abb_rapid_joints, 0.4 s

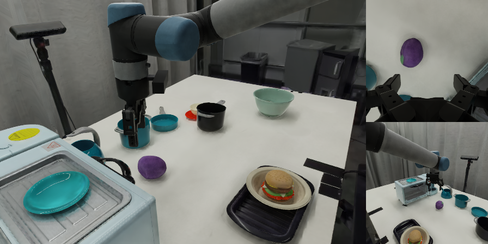R joints -185 -56 77 -114 -90 148, 721 71 170, 3 0 -100, -46 89 -1, 85. Camera 334 492 491, 45 -76 -46, -87 -50 -3
MoveAbsJ [-185.1,-55.7,77.5,-113.8,-89.6,147.7], vmax, fine, tool0;
g_MoveTo 84.8;

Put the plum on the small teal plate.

MoveAbsJ [-188.4,-51.2,77.0,-115.7,-89.8,152.7], vmax, fine, tool0;
g_MoveTo 84.9;
